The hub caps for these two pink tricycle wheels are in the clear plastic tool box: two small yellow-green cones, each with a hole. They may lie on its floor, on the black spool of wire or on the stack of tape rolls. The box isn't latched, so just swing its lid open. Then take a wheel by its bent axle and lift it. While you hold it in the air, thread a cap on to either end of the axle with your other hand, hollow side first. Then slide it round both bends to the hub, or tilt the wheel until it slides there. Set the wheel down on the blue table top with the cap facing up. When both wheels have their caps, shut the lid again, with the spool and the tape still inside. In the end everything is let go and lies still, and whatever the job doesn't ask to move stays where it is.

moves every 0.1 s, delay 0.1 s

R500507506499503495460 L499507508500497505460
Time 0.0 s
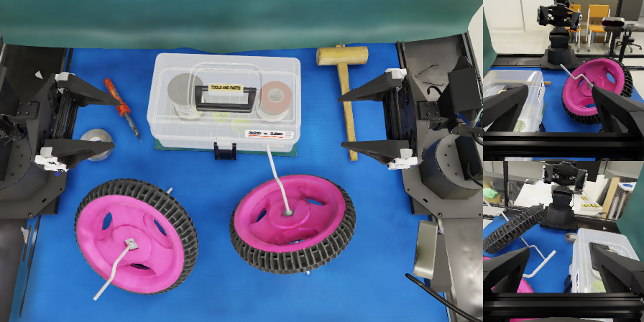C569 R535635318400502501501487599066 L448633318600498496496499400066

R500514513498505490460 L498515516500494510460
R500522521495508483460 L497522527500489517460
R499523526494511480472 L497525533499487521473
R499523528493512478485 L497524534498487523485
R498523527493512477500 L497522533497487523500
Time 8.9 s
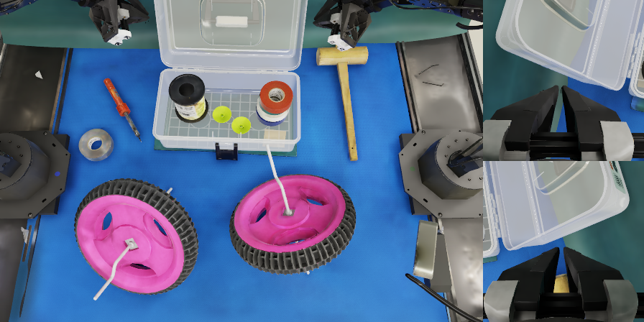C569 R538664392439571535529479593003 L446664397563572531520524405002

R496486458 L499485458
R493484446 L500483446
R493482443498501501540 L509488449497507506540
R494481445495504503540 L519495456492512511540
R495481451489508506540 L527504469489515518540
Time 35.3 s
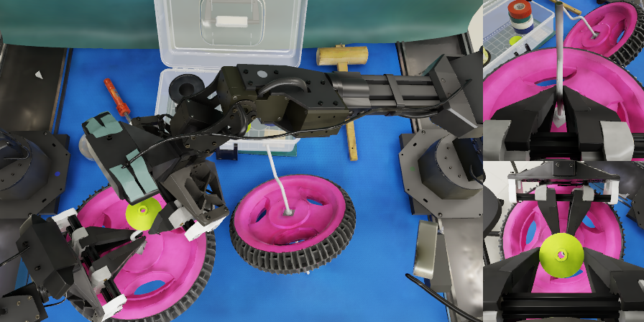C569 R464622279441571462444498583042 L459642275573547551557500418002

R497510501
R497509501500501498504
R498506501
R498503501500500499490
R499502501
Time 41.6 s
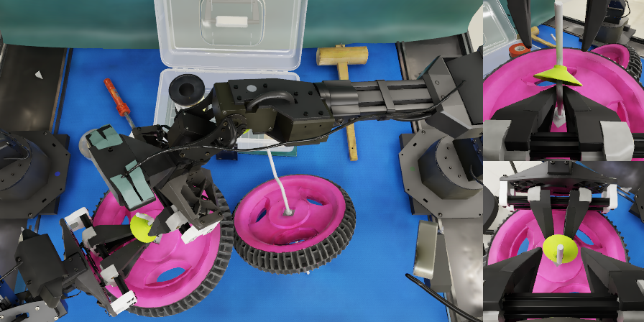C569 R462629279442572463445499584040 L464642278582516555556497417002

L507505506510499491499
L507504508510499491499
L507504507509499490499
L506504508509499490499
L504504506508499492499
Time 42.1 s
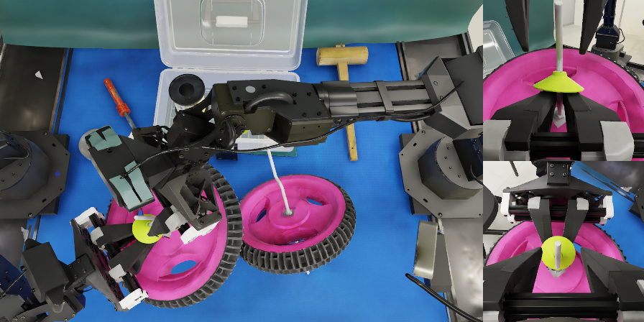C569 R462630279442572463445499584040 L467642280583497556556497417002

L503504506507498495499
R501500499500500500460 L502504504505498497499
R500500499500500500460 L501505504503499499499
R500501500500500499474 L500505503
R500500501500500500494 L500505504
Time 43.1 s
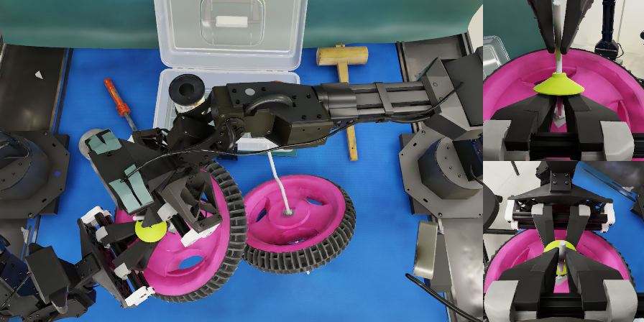C569 R462630279442573463445499583003 L468642281582488555556498417002

L500503502
R500498500 L501503502
R500497500 L500502501
R500497500
R500497500
R500497500
R500497500
R500497500
R500497500
R500497500
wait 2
L500501500500500501540
R500498500 L501501500500500501540
L500498499501500500540
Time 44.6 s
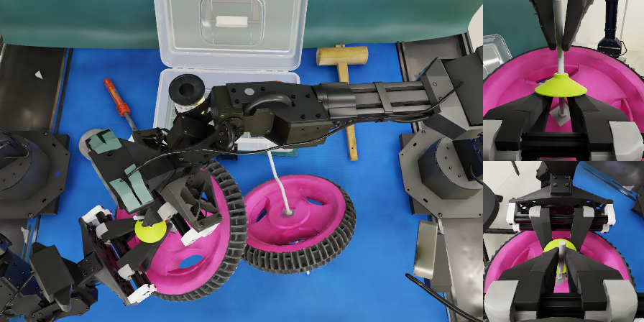C569 R462630279443573463445499583003 L468643282582489557557499418022

L499497497501501499529
L499497496500501499515
L499497497500501499506
R500498501 L500497497
L499498497
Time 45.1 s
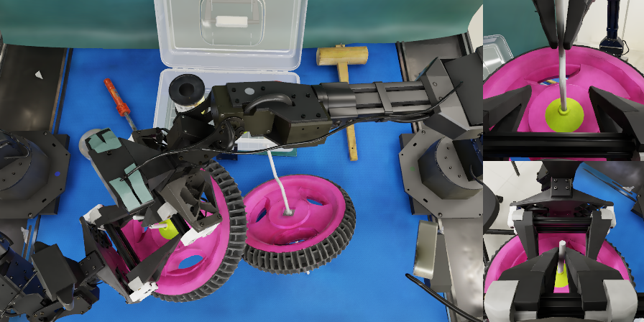C569 R462630279442573463445499583003 L468643282581488557557500418060

L499499498
hold
hold
L500499500500500500460
L500499500500500500460
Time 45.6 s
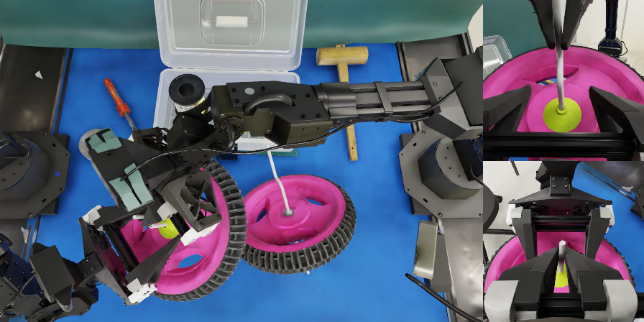C569 R462630279442573463445499584003 L468643282582488556557500418054

L500499500500500500460
L500499500500500500473
L500499500500500500486
hold
hold
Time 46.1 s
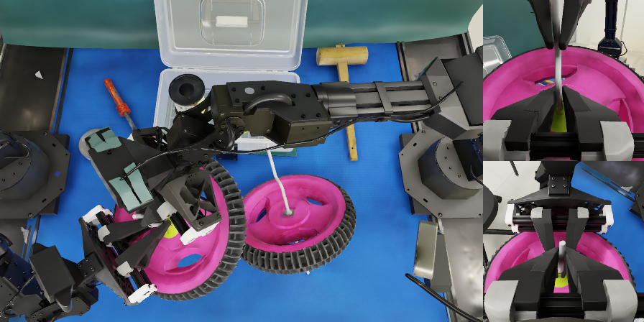C569 R462630279442573463445499584003 L468643282582488556557500418002

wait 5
R500500500500500500533
R501500499500499500533
R500500500500500500524
R500502500500500499506 L501499499
R500502501
R500503501
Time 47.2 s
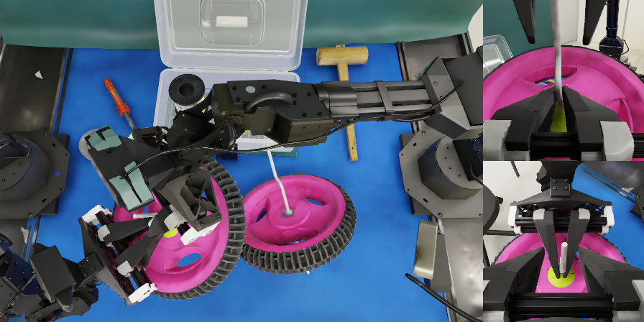C569 R462629279442572463445499584035 L468643282582488557557501418002

R499503501
R509497507
R520492514
R529496531504499498507
R532505545508499495507
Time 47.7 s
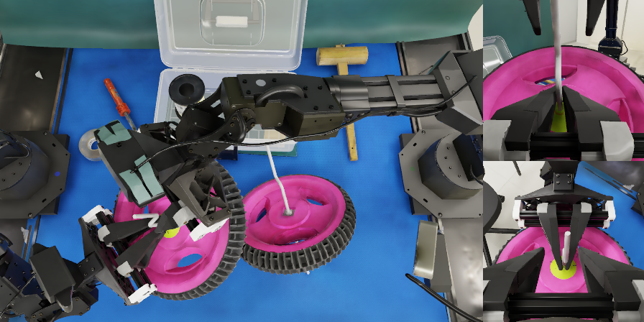C569 R466627281443573462444499583036 L468643282582488556557501418002

R528522554511499491514 L497500498496500504499
R524533556513499489510 L495500497493500509499
R521540556514498488512 L491498493488500515499
R521540555514497488507 L488494490483500519499
R522540555513497487500 L486494489482500521499
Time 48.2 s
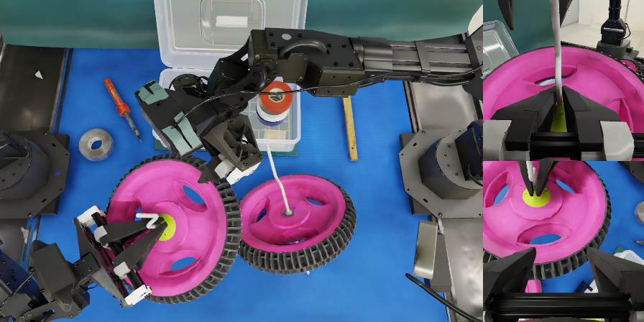C569 R477635302452584474441492581055 L466644281582503557557502418002

R523539554512498486500 L486495488481501521499
R523540555511498485500 L487497488484505521499
R523540555510497485500 L487499488486509522499
R523543554509497484500 L489501489492516518499
R523546554508497482500 L491503490496521514499
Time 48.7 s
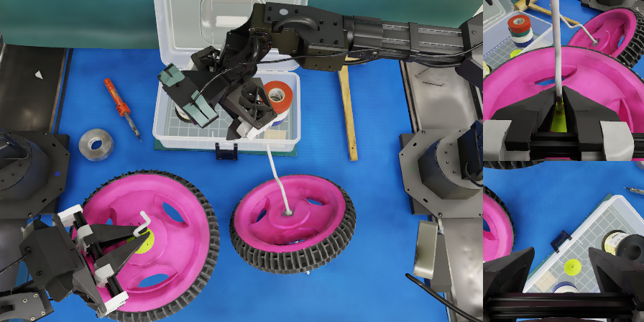C569 R487647325468594488436488576056 L459644277577541548551505414002

R523549552506497481500 L493506493501524510499
R523550552505497481500 L493508495503526509499
R520556542504498484500 L494509496504526508499
R517561532503498487500 L495509497504526507499
R511565517501499491500 L495510497504525507499
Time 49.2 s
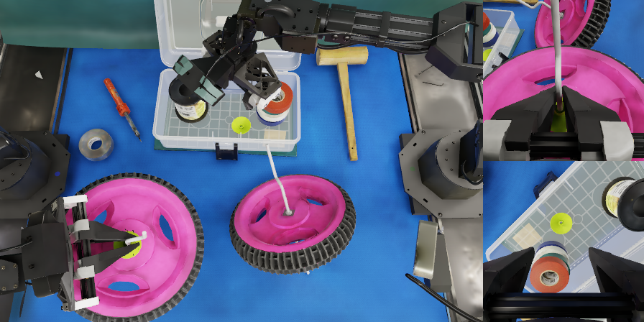C569 R495663346488599496432495573056 L456647274582553520515514402002

R508566508500499494500 L495510497504525507499
R506555503500499495500 L495510496504525507499
R506545502499499495500 L495510496503526508499
R506529502499499496500 L494509495503526508499
R507521501499499496500 L494509495502525508499
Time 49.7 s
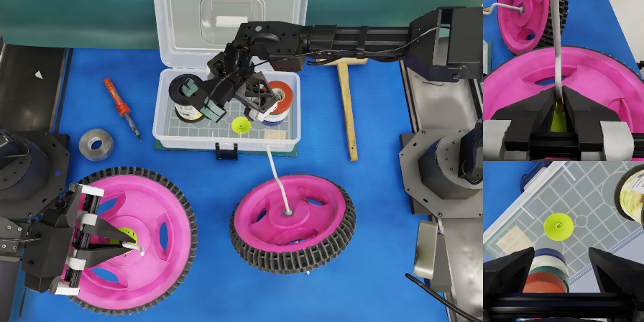C569 R496681349491600497431496572056 L454651274578562493473524407002

R507515501499500496500 L494509494502524508499
R507514501499500496500 L494509493501524508499
R508514501499500496500 L494509493500524508499
R508514501499500496500 L494507493499523508499
R506511501499500497500 L495506493499522508499
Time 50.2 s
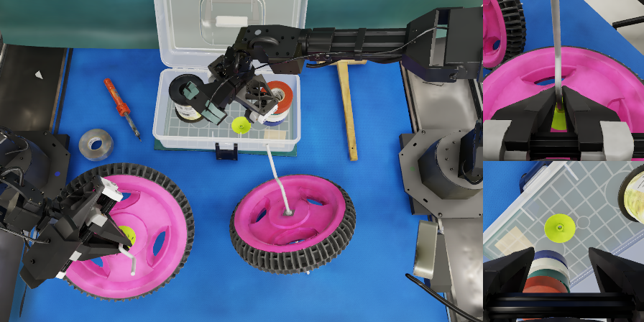C569 R496683349493600497431497572056 L451656273562573472435528429002

R503507500 L496505492499522508499
R501504500 L497504491499522508499
R500501499 L499503490499521508499
L500502490499521508499
L500502491500522508499
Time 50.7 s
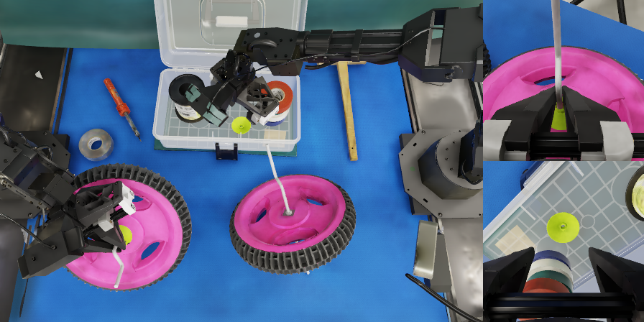C569 R497685349495600496431499572056 L446661273538583459410522462002

L500502492500522508499
L500502492501522508499
L501503492501522508499
L500503491501522508499
L500504492501522508499
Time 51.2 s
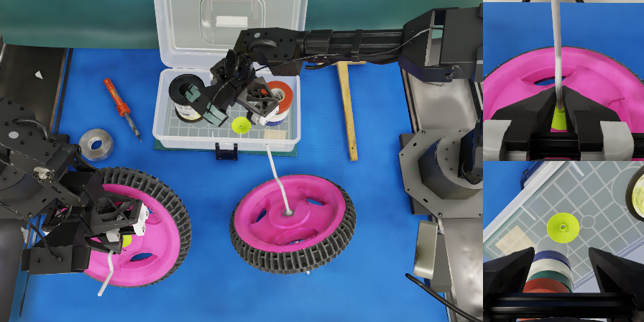C569 R497685349495600496431499572056 L443665272509589456401511501002

L500504492502523507499
L501508492500518506499
L502512493500513504499
L503513493498506502499
L505512492497502501499
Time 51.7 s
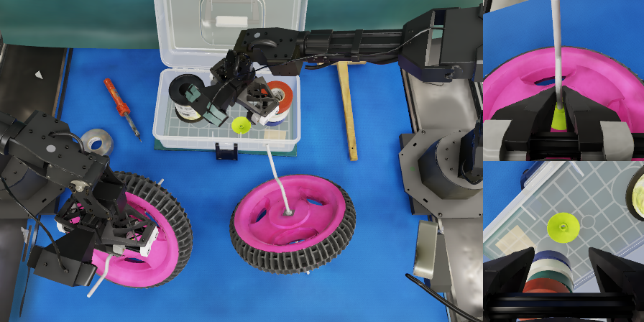C569 R497685349495600496431499572056 L442670272488592462405500530002

L505510492497499501499
L503508493497498501499
L502504493497498501499
L500503493497499501499
L500502493496499501499
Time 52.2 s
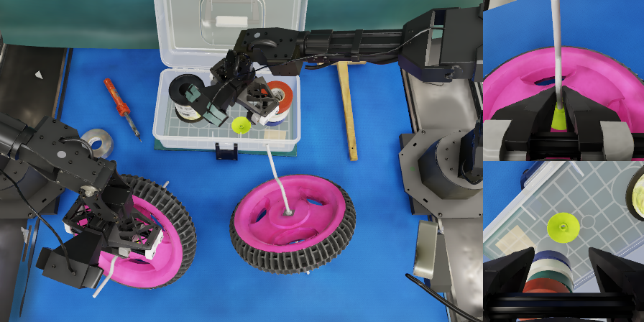C569 R497685349495600496431499572056 L443673272488592463405500532002

L500501493496499501499
L501501493497498501499
L501501494497498501499
L500501495
L500500497
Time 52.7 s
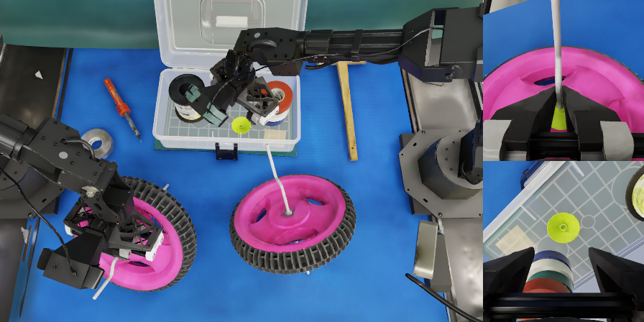C569 R497685349495600496431499572056 L443674270488591461405501531002

hold
hold
hold
hold
R500508501 L500500500500500500533
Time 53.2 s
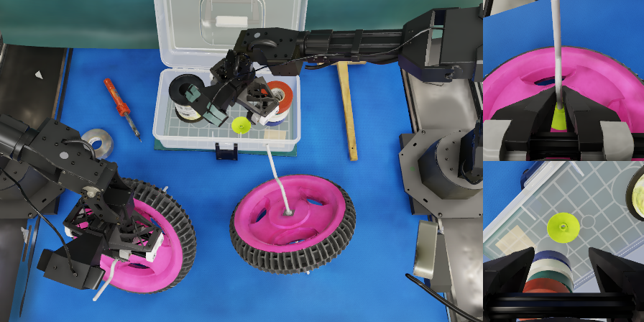C569 R497685349495600496431499572056 L443674270488591460405500531002

R499516501 L500500500500500500533
R499529501 L500500500500500500523
R500537500 L500500500500500500505
R501535500 L501490503
R502531499 L501481505
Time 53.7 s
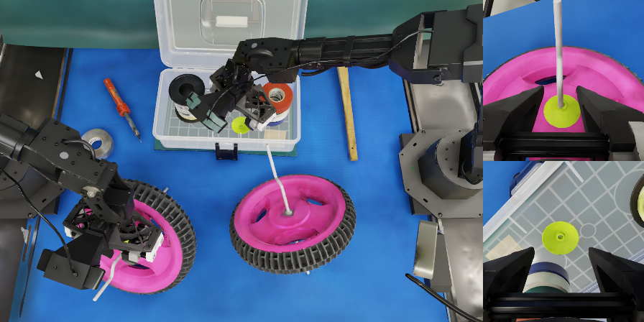C569 R496693349494600497431498572056 L443673270487591460405500531033

R502522500 L503460508
R502517500 L506444510
R502510500 L506434512
R503507500 L506430512
R503505500 L505443510
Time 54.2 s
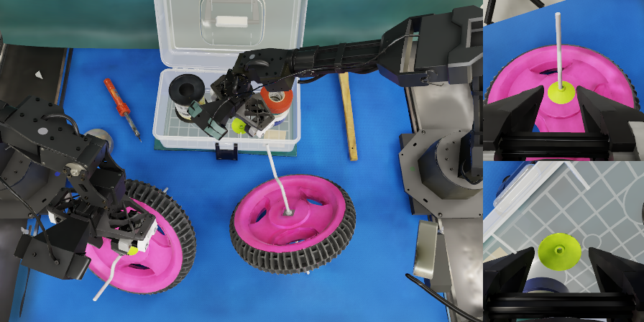C569 R496700349494600497431498572056 L443655272486591460405499531033

R503504500 L504456507
R502503500 L502475505
R502501500 L502486503
L502492502
L503494502
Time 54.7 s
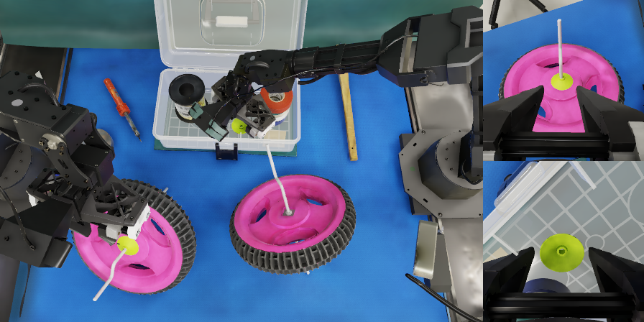C569 R497701349494600496431499572056 L444643274486591460405499532033

R500500500500500500479 L503494502
R500500500500500500479 L502495502
R500500500500500500487 L501498501
R500500501500500500494
R500500500500500500494
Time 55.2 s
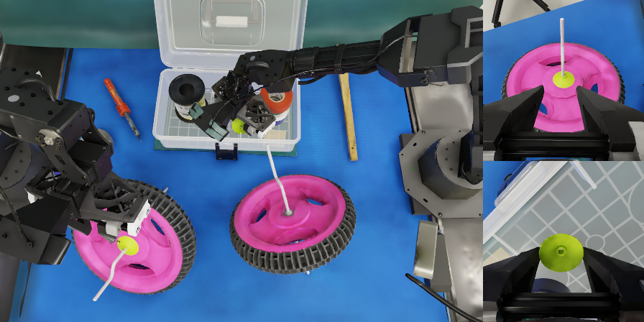C569 R497701349495600496431499572042 L445642275487591460405500531033

R500500500500500500494
R500500500500500500504
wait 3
R500488500
R500475500
R499456501
R494438502
R494430502502500503500 L502500503499494499514
R495430502502501503500 L504500506498488497514
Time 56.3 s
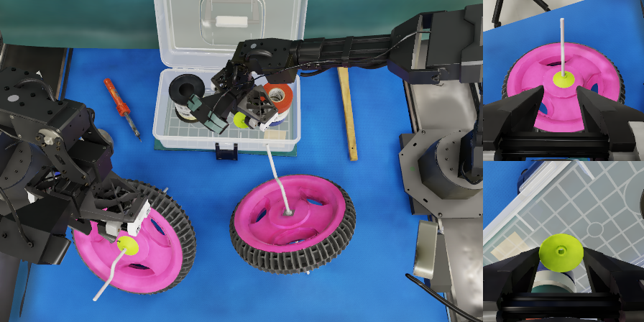C569 R498690349497600495430502571042 L445641275488591460405501530036

R495435500502505508500 L507501511496479496522
R495440497502509513500 L508503513495473496515
R495452495502514519500 L509504514494471496509
R496464492502517523500 L509504514493471496500
R496473491501518525500 L509505515492471496500
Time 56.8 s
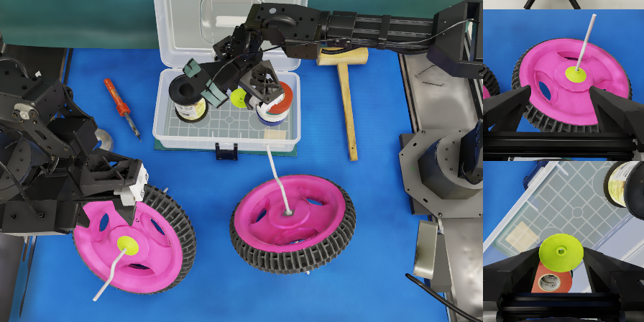C569 R497668349483599499441490580042 L448640280511588453401509495061

R495474489500517526500 L510505515492471496500
R496475488498517527500 L510505516491471496500
R496475488497517527500 L510505516490472496500
R496475488495517527500 L511505516489472496500
R496476488494516527500 L511506516488472497500
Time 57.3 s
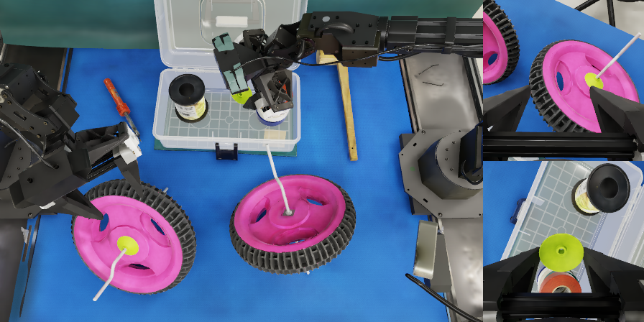C569 R497660346449586508472475593042 L452639287539579453414513451061

R496476487493515527500 L511506517487472497500
R496476488492514527500 L512507518487473497500
R496476488491513527500 L513506518486473496500
R496476488490512527500 L513506519485473496500
R497476488489511527500 L512506519484474496500
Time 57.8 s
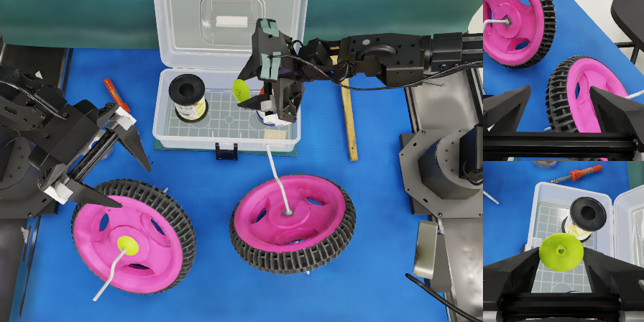C569 R496652342422561515504481598042 L457639294563566459443503418061

R497476488488511527500 L512507519484475496500
R497476488486510527500 L513507520483476496500
R497477488486509527500 L513507520483476495500
R498476488486506527500 L513508521482476496500
R498476488486505527500 L513507521482477495500
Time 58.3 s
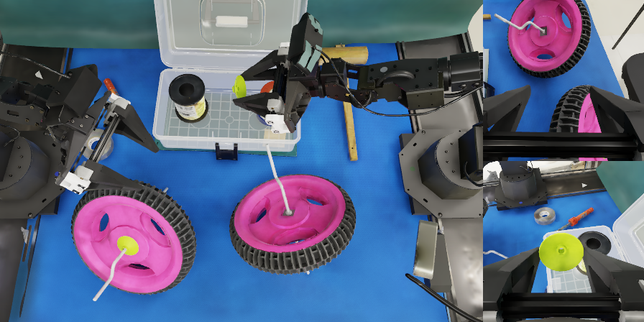C569 R495643338407530521524507597042 L462638301582549471478480405061

R498481489490503521500 L513508521482479494500
R498486490493501516500 L513508521481479494500
R498494492496500508500 L513509523480479494500
R498499495498499503500 L513510523480480494500
R498502496 L513511523480481494500
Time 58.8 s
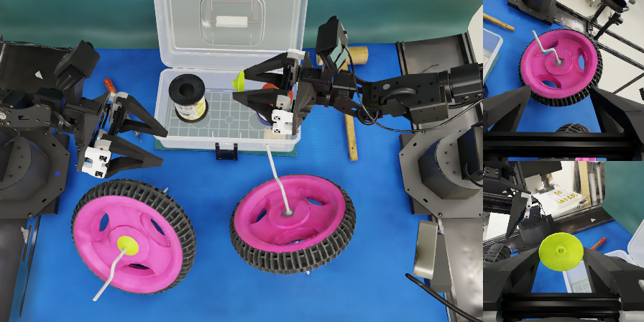C569 R495636336403508523524525594042 L467637310594532487505450414061

R497503496 L513511522480482493500
R497503496 L514510520482484491500
R497502496 L513509520483484491500
R498502497 L513510521483484490500
R498501497 L513510520481484489500
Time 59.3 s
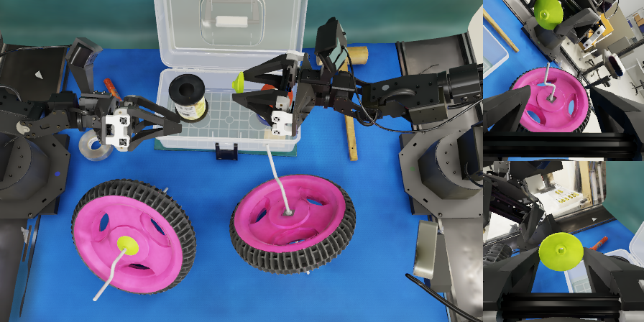C569 R495636335403508522524525594042 L473636319599516507517421441061

L513510520482485488500
L513509520482486487500
L513508520483487486500
L513507521484487485500
L515504520485488482500
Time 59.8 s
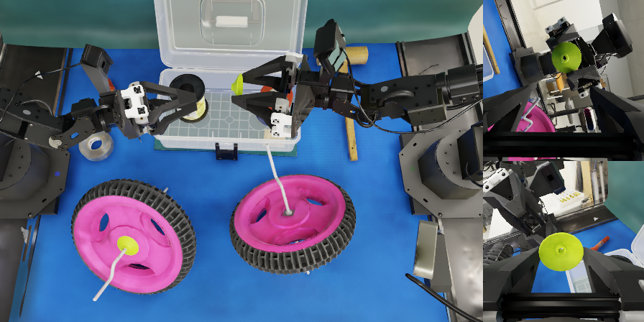C569 R495637334403508522523525594042 L479637329596500528507403475061

L516502520485488480500
L512502515490491484500
L509502510494494488500
L505501504498498494500
L503502500
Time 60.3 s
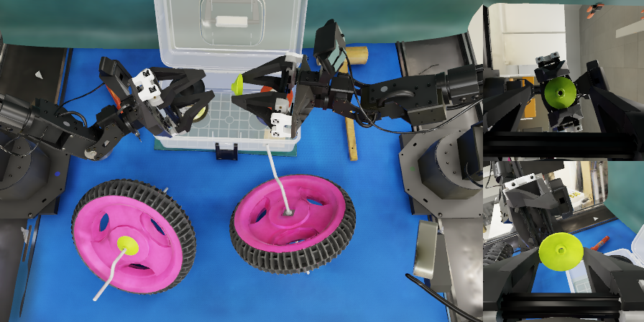C569 R494637334403508522523525594042 L484637337589484544484401496061

L502502498
L502503498503500501500
L502503498503500501500
L502503498503501501500
L501502498
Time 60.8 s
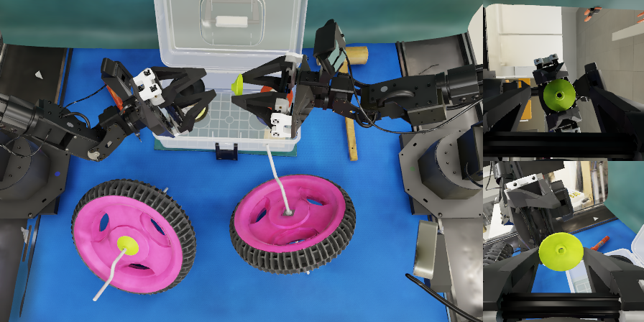C569 R494637334403508522523525594042 L484637337588483544483401497061

L500502499
L500502500
hold
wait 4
L506500499
L513499498
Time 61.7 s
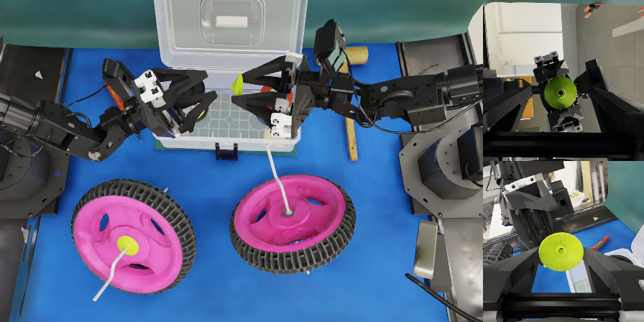C569 R494637334403508522523525594042 L485638336589483543484401495061

L523495496
L529492495
L528493494
L525493494
L519494494
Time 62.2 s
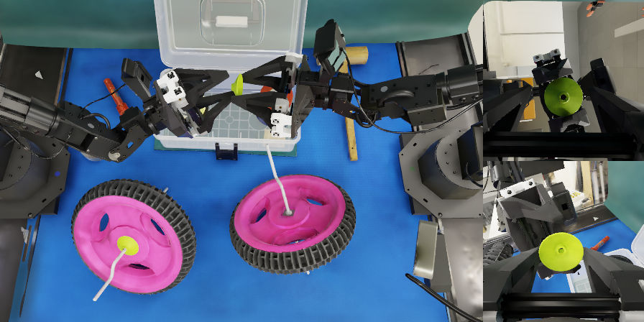C569 R494637334403508522523525594042 L494637336588484544485401494061

L514495494
L508495495
L505496495
L503496495
L502496495
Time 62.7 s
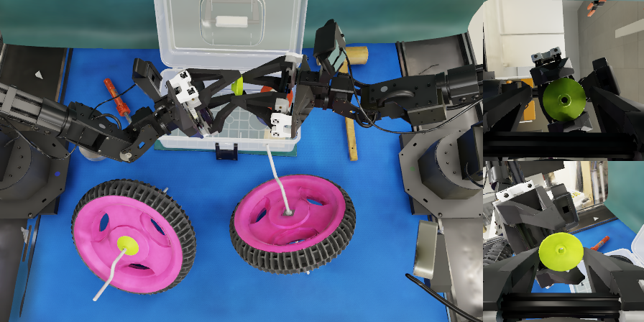C569 R494637334403508522523525594042 L498637336588484544485401494061

L502496495
L502495496
L502496497
L501497498
L500499499500499500474
L500499499500499500474
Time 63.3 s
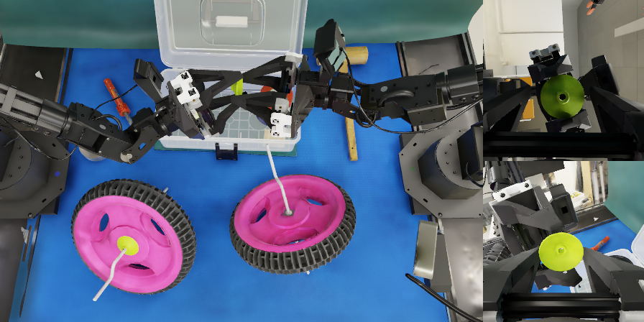C569 R494637334403508522523526594042 L498636334589484544484401495056

L500499499500500499484
L500500500500500500494
L500500501500500500494
L500500500500500500494
L500500500500500500504
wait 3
R501499500500500500516
R500499499500500500516
